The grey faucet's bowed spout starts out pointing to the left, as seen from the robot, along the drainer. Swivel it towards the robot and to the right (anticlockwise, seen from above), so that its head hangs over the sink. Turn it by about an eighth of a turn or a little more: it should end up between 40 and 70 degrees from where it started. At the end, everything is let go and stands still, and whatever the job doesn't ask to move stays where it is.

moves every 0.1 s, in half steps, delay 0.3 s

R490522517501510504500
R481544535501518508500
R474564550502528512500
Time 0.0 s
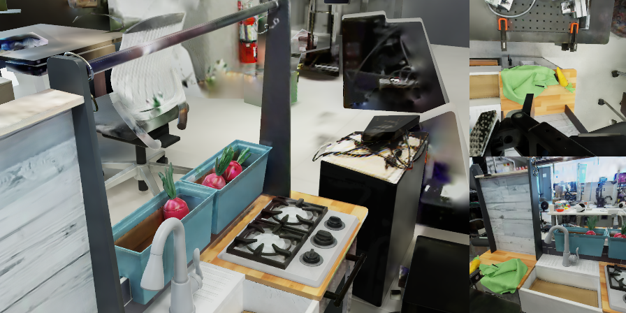C523 R518515359494596474459473413085e609452295

R471576554500532514500
R469580555500534516500
R475560540500528512500
R475558540500528512500
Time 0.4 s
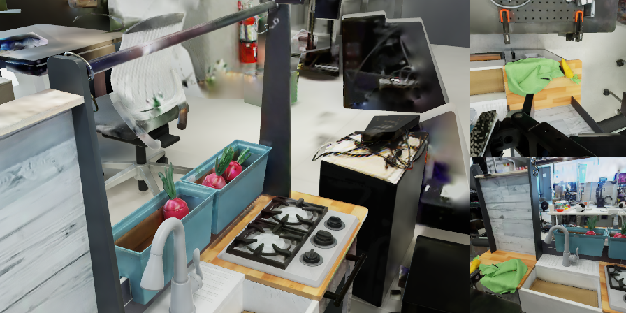C523 R515520364489596476453474416085e608451296

R471560542500530514500
R469566551500532516500
R477556539500526512500
R477560541500528512500
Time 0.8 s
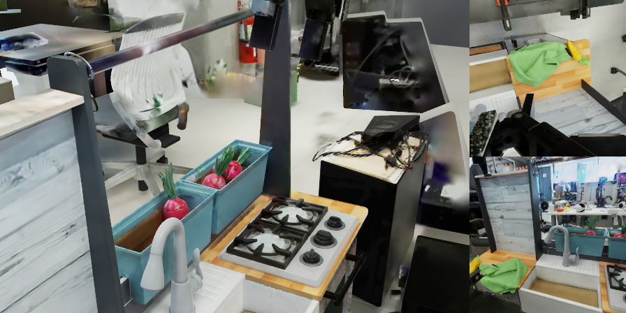C523 R512529371481596479445472422085e606451298

R474562546502530514500
R471568552502534514500
R479556541500528512500
R478560543500528512500
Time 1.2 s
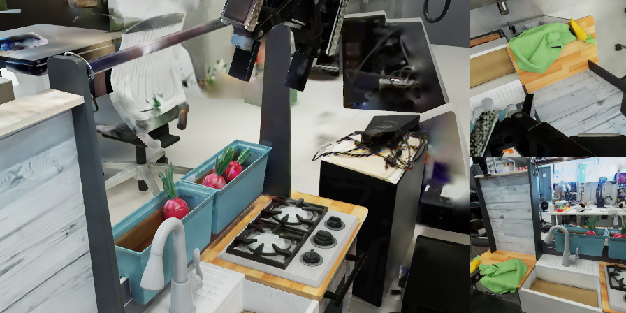C523 R507539379471594484436468430085e602450301

R474560548500530512500
R473568554502532514500
R478558543502524512500
R478562543502524512500
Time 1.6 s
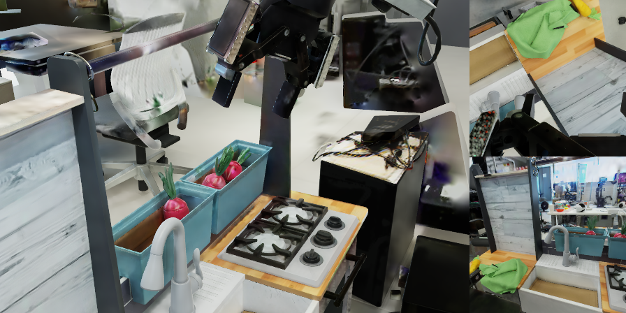C523 R503548386463592489429464440085e597450304

R474562548502526512500
R471568554502528514500
R478558543503522510500
R476562548503522510500
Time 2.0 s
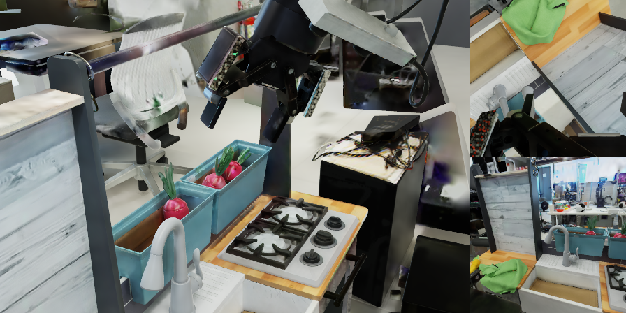C523 R500557394456590496423460450085e591450309

R473562554504524512500
R468566563506528513500
R475556556505522509500
R474560558505522507500
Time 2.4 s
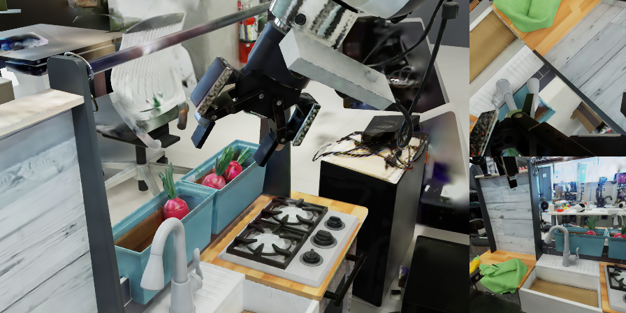C523 R497565399452587501420456460085e584450313

R470562563505524509500
R465568567506528511500
R471558556505522507500
R470562559505522507500
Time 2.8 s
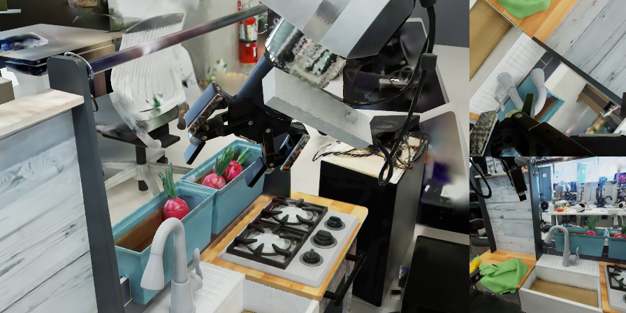C523 R493574406447584509418451470085e574453319

R468564565507526509500
R469566569508528511500
R476560560505522507500
R479556555505520505500
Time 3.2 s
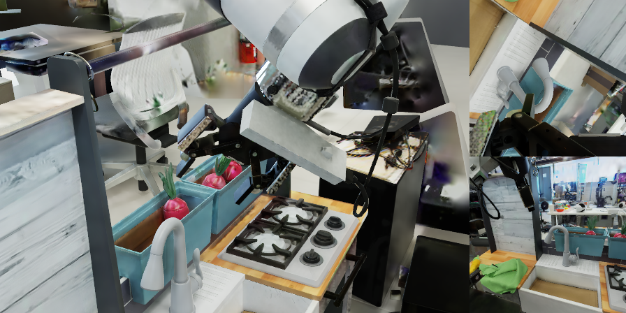C523 R489584414443580518418446482085e562458325

R481548551505518505500
R482540545505518505500
R485534540505516503500
R488528534505512503500
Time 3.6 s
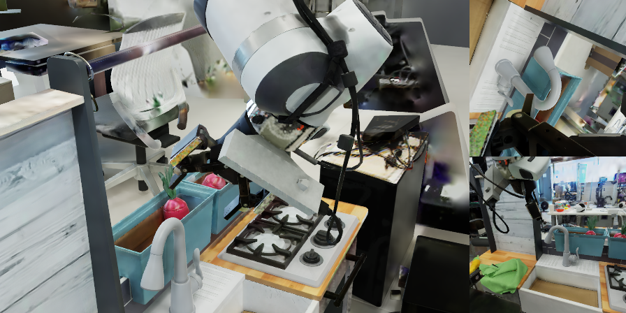C523 R485592421441577526420441491085e553464331

R490522528504510501500
R493520525504508501500
R493518523504508501500
R495516521504508501500
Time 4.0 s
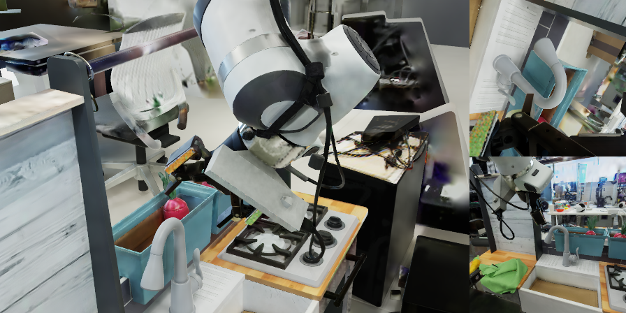C523 R483597426441575531421439496085e549469334

R497516521504508501500
R498514518502506500500
R500510514
R502504512
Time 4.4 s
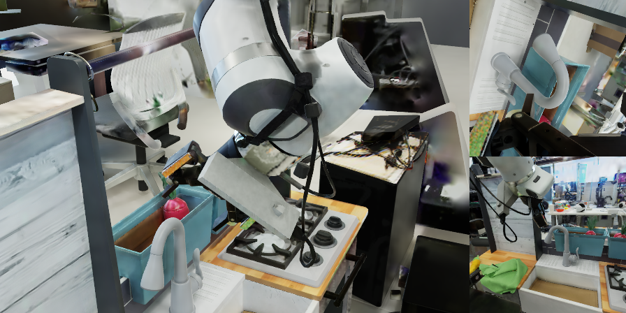C523 R482600428441573533422438499085e546471335

R501502508
R503500506
R503502506
R503502504
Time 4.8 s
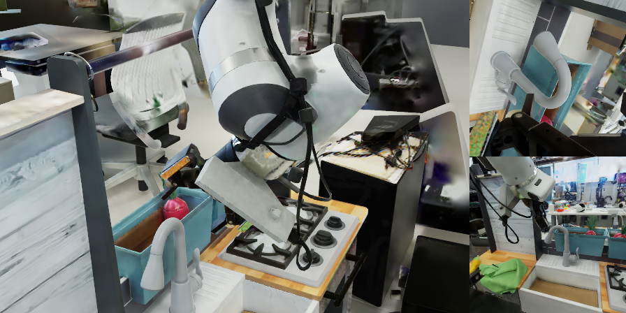C523 R481601429441573534422437499085e545473336

hold
hold
hold
hold
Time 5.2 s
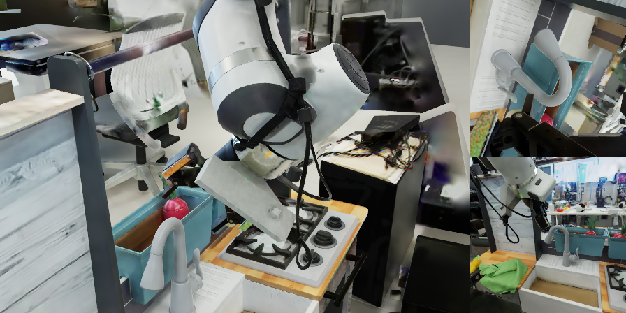C523 R482601430442573535422438500085e545473336

hold
hold
R487516512
R475534524
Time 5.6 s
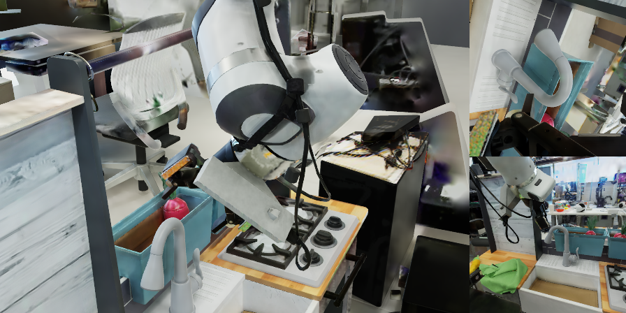C523 R482601430442573535422438500085e545473337

R464552533502502500488
R459562538502502500488
R466552531502500500490
R468548531500500500489
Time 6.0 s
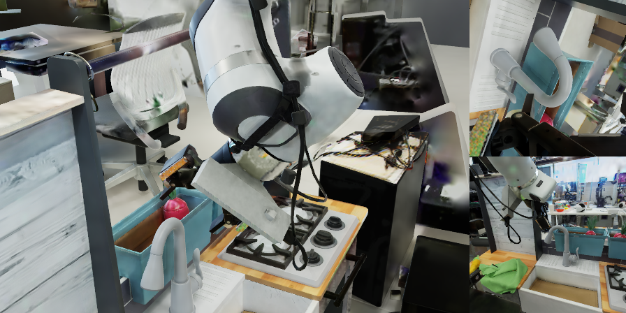C523 R480603431442573535422438500084e544475338

R470538528500500500489
R471532526500500502491
R475526522
R478522517498502502491
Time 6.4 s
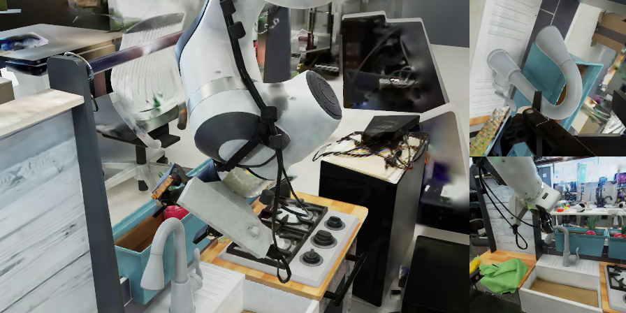C523 R476611435443573536421438500066e538482341

R480520515498502502491
R482516513498502502492
R483514510
R485514510498502502492
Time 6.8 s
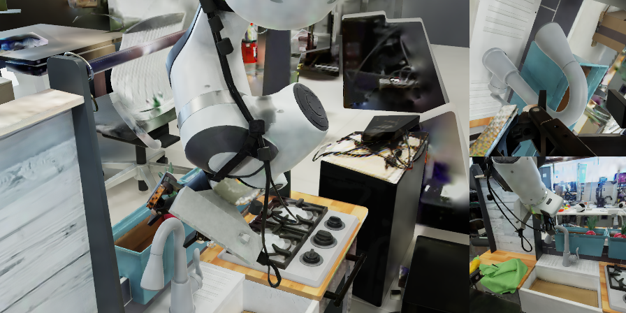C523 R473615438443573537421439499057e536487343

R485514510498502502491
R489512508498502500460
R491508505496502501460
R492504503496502501460
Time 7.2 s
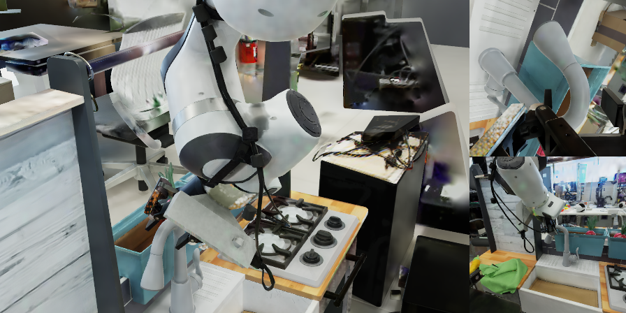C523 R471617439442573537421438498048e534490344

R496502503496502501469
R500504500498502500479
R500504500498502500479
R500504500498502500479
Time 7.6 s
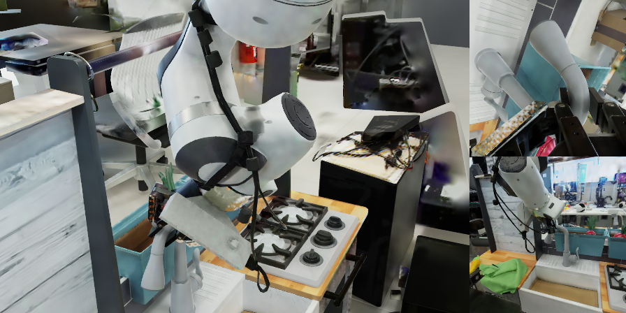C523 R469617440442573537422438499022e533492344

R500504500
R500504500
R502504500
R502504500
R502504500
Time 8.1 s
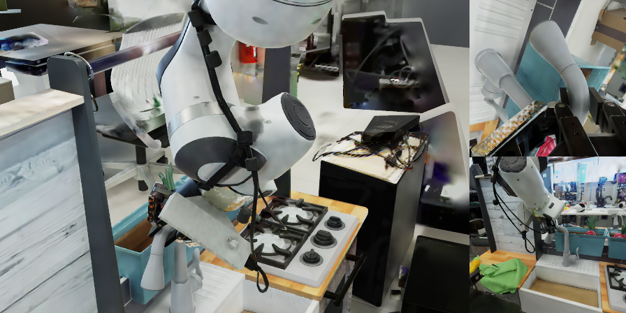C523 R469617440442573537422438499022e533492344

R502504500
R504504499
R504504499
R508504497500488498490
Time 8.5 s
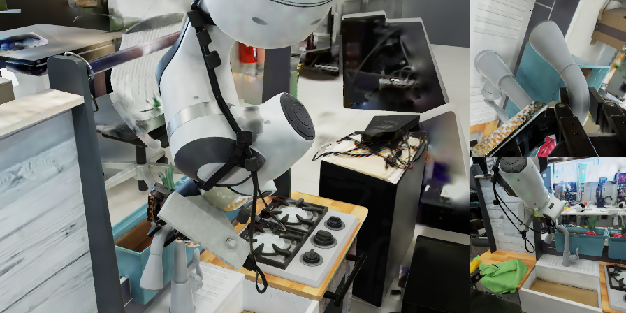C523 R469617440442573537422437500022e533492344

R511504494500480498490
R517504492500464498490
R523504491502452500490
R527504490502444502490
R529504492502442502490
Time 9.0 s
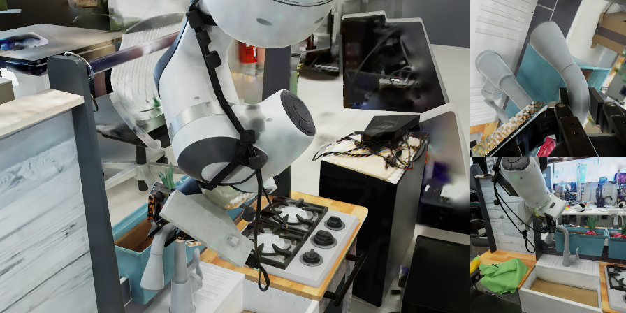C523 R469617440442574534421438498022e534491345

R529504494502442502490
R530504496504442501490
R530502498504444501490
R530502500504444501490
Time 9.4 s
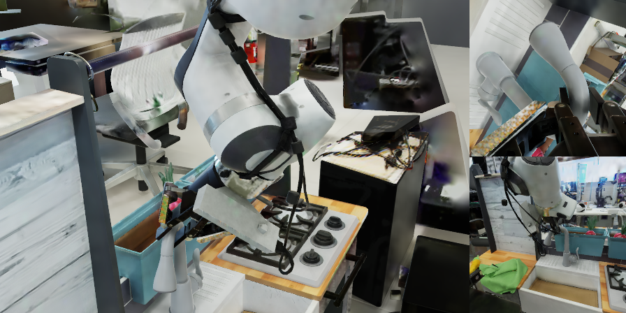C523 R472618439435574518424438479022e538490348

R531502502502444502490
R529502502502446502490
R523502503503458504490
R519502504503462504490
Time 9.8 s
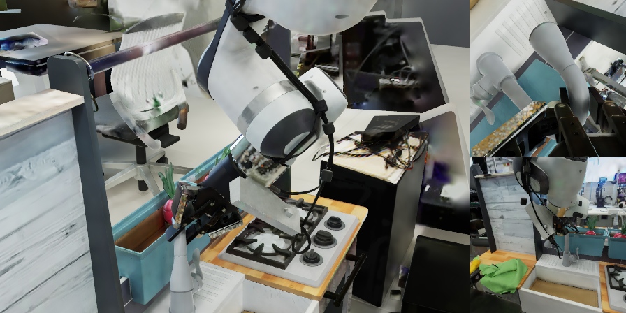C523 R476618438433574501431439461022e541491352

R519502506503462504490
R519502506503462504490
R517502506503464504490
R517502506503466504490
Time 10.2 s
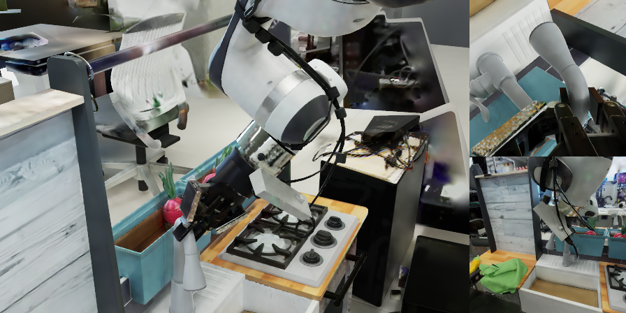C523 R479618439435574485443439446022e543496357

R513502504503474504490
R508502503503482504490
R506502501503490504490
R504502501503492504490
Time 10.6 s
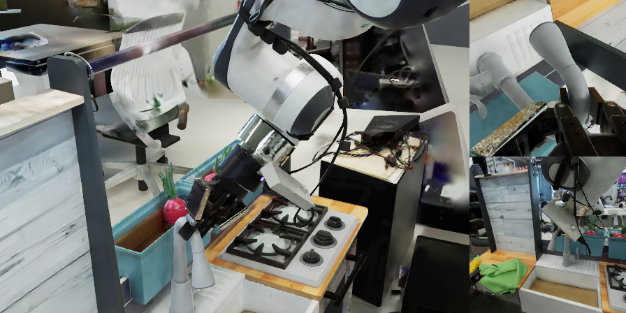C523 R481618439438574475452439438022e544499360

R504502501503494504490
R504502501503494504490
R504502501501494504490
hold
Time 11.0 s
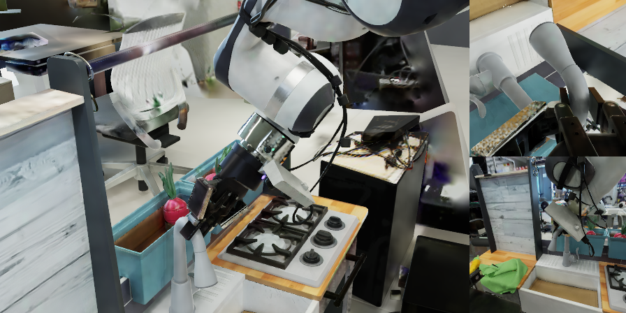C523 R482618440439574473454439436022e545501361

hold
hold
R502502500500500500540
R502502500500502500540
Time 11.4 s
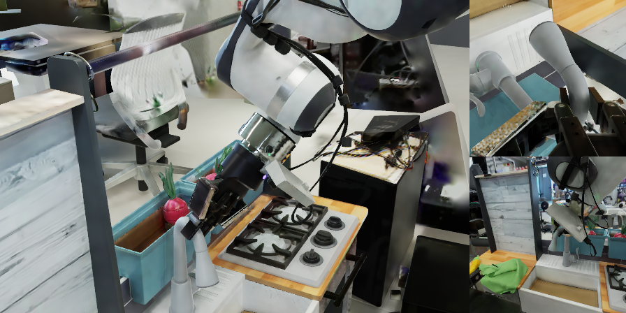C523 R482618440438573472456438435022e545501362

R504498501502502500540
R503484504502500500540
R512454513502502502540
R523428519502502502534
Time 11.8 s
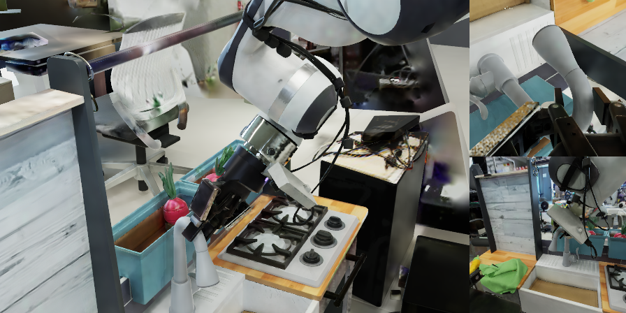C523 R484619440439574471456438435037e545502363

R542402525501500504525
R556378525499500504516
R557372521499500506506
R553374517497502506500
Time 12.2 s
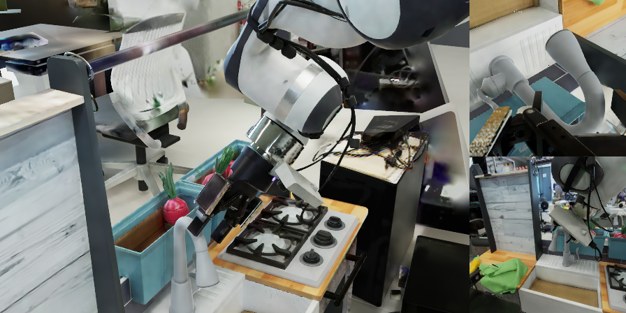C523 R488619442440575472455440434075e546502363

R528402500497502505500
R508432487
R493454477
R486464474
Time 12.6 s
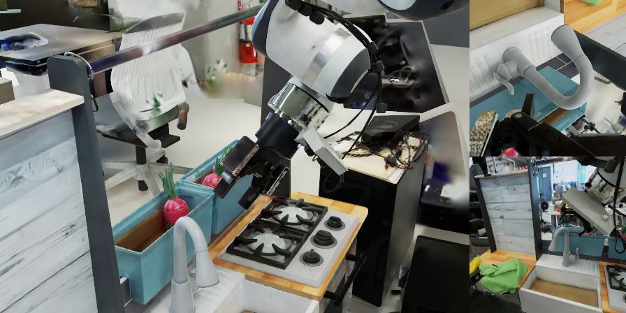C523 R498607449440575473456440433086e551497364

R486466474494502503500
R487464476
R487464482
R492468487
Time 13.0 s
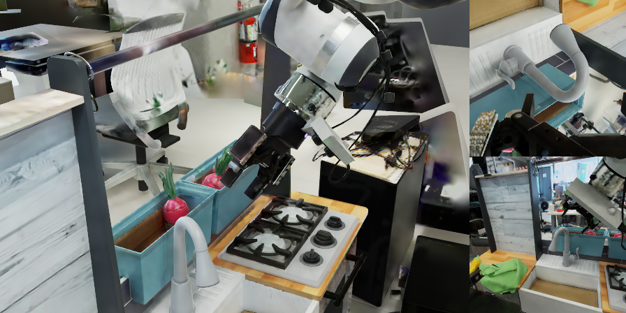C523 R499604449439575473456440433086e552495364

R495478493
R499490496
hold
R500506502
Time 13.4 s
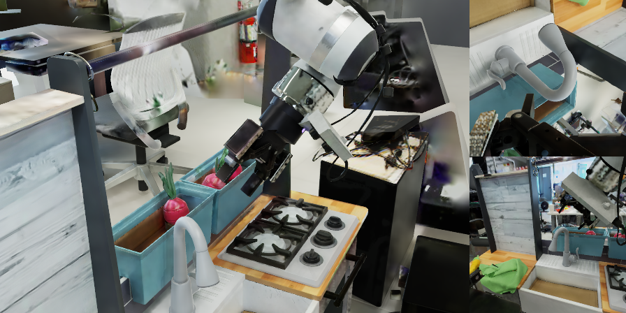C523 R498600447439574472456438434086e552493362

R501508504
R499506506
R499504508
R499504508
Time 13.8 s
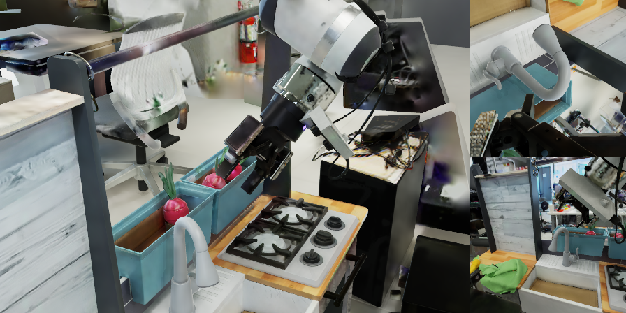C523 R498599446438573471456438435086e553491362

R499504508
R499504508
R499504508
R499504508
R499504508
R499506506
R499506504
R498506502
hold
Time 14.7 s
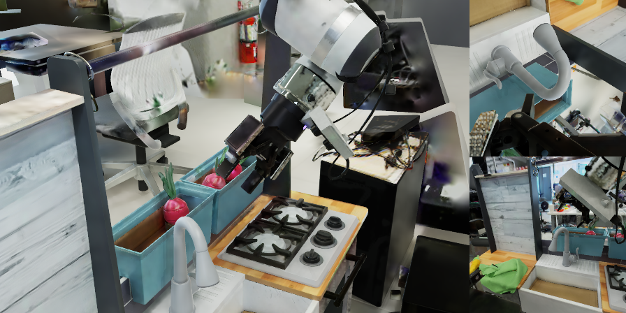C523 R498599446438573472456438435086e553491362

hold
hold
hold
hold
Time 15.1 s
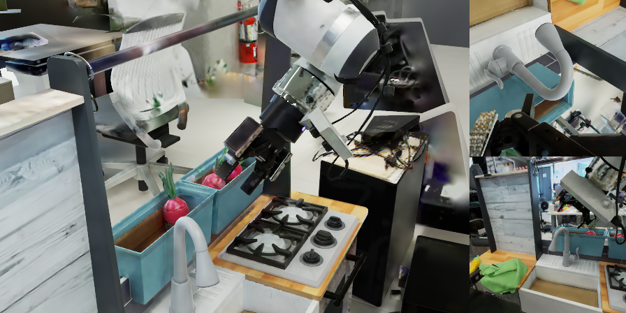C523 R498600447438573472456438435086e553492362

hold
hold
hold
hold
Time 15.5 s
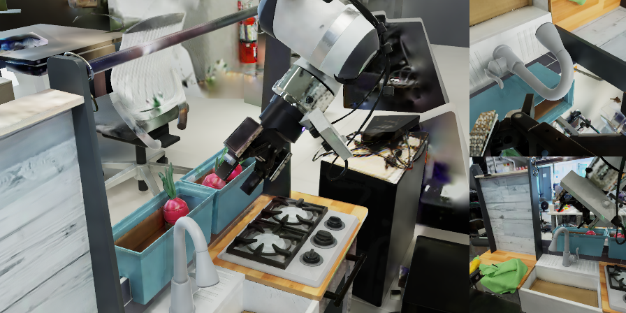C523 R498600447438573472456438435086e553492362

hold
hold
hold
hold
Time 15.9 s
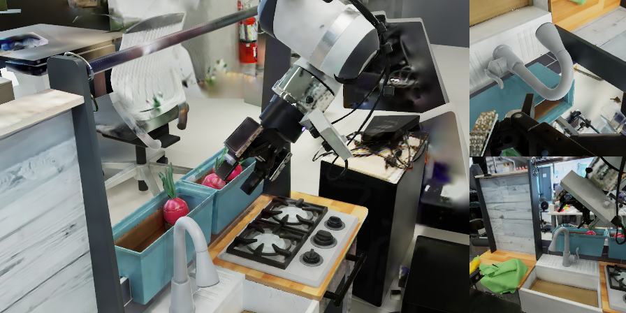C523 R498600447438573472456438435086e553492362

hold
hold
hold
hold
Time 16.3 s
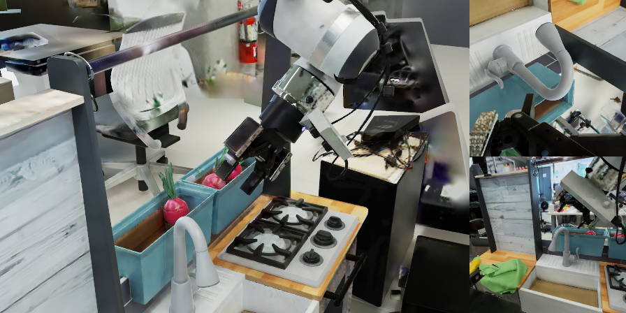C523 R498600447438573472456438435086e553492362

done
